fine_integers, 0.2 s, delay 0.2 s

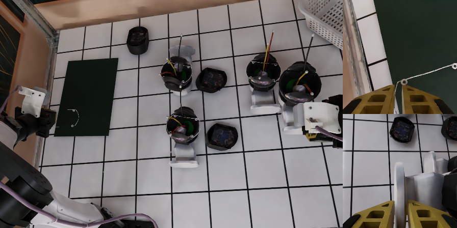R 239 -153 179, 13 61 -78, 98 4 19, 11. L 315 542 70, 64 -4 -77, -23 -96 -14, 4. Camera -10 -20 877, 36 22 -91, 8 -98 -20
23931,-15328,17948,-17986,-19987,-8159,1116,31530,54165,7007,-28783,4103,-10441,401

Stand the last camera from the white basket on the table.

17107,-13899,14972,-16972,-20589,-6476,0,31537,54144,7023,-28783,4103,-10441,0
